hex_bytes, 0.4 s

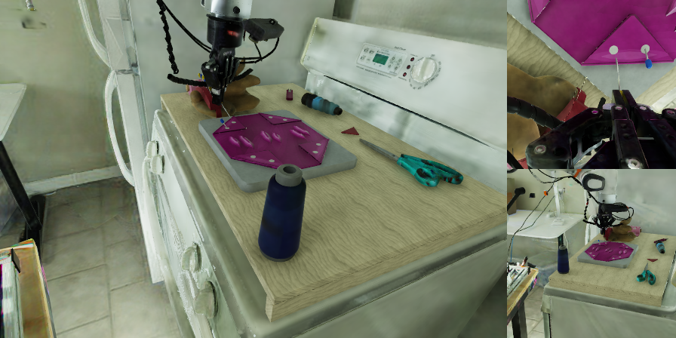R -69 216 642, -12 99 0, -38 -5 -92, 6. Camera 348, 2 53 85, 100 -5 0

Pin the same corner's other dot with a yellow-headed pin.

8117FC818800800800FE9
